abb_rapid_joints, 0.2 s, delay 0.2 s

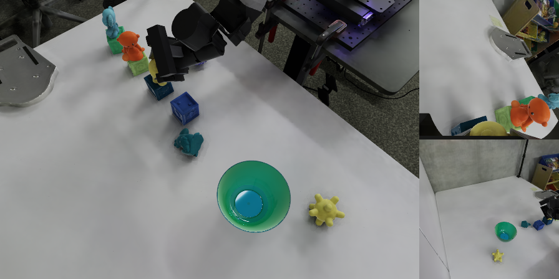R joints -8 142 88 20 33 -19, 553 -179 108, 62 -63 -46, -35 -75 56, 49. Camera 756 258 627, -29 -34 -89, -75 66 -1
MoveAbsJ [-7.6,141.9,88.0,20.4,33.0,-19.0], vmax, fine, tool0;
g_MoveTo 48.6;

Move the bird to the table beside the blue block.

MoveAbsJ [-7.4,141.6,87.8,19.9,33.6,-18.7], vmax, fine, tool0;
g_MoveTo 72.5;
